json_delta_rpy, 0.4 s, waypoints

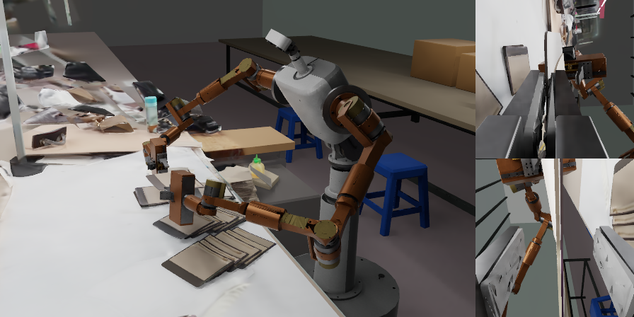R 730 -60 212, -5 100 -6, -1 -6 -100, 34. L 772 145 227, 20 -97 -15, -13 -17 98, 1. Base. Head -8 57. Camera 1058 1574 862, -33 -88 -34, -94 35 0

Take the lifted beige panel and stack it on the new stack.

{"right": {"position": {"x": 1.4, "y": 6.7, "z": -1.5}, "rotation": {"roll": -0.1, "pitch": 0.0, "yaw": -0.1}, "grip": 0.27}, "left": {"position": {"x": -0.1, "y": -0.2, "z": 0.2}, "rotation": {"roll": -0.1, "pitch": -0.1, "yaw": 0.0}, "grip": 0.00}, "head": {"pan": 0.1, "tilt": 0.0}}
